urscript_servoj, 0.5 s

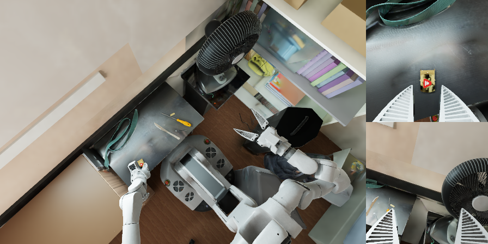R joints -132 -38 111 -167 124 -68 -25, 357 -333 346, 94 0 -33, 10 -95 30, 119. L joints -34 53 131 -98 -133 46 29, 587 238 57, 34 -9 -94, -27 -96 0, 48. Camera 415 35 1300, 15 -15 -98, -70 -71 0
servoj([-2.2972, -0.6708, 1.9386, -2.9184, 2.1717, -1.1782, -0.4405]) # right
rq_move(2) # right
servoj([-0.5905, 0.9280, 2.2808, -1.7088, -2.3162, 0.8015, 0.4994]) # left
rq_move(152) # left

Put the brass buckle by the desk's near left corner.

rq_move(3) # right
servoj([-0.5547, 0.8956, 2.2767, -1.6684, -2.3034, 0.7855, 0.4764]) # left
rq_move(149) # left
